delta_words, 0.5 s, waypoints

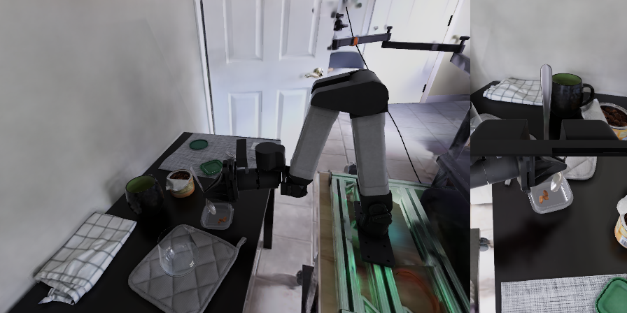R -101 439 494, -100 6 3, 3 0 100, 6. Camera 544, -3 54 84, 100 5 0

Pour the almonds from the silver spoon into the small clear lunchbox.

R right 25 down 15 tipnear 1 ccw 4 tipright 15 close 6
